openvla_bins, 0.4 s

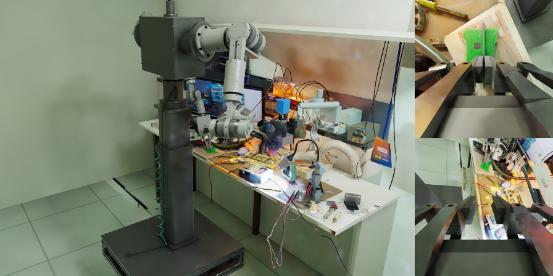R 107 16 1935, -3 43 90, 83 -49 27, 29. L 9 58 2380, 20 98 6, -96 21 -16, 3. Base. Camera 907, 0 -94 -34

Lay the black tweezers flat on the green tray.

128 128 128 128 128 128 104 129 128 128 128 128 128 56 128 128 128
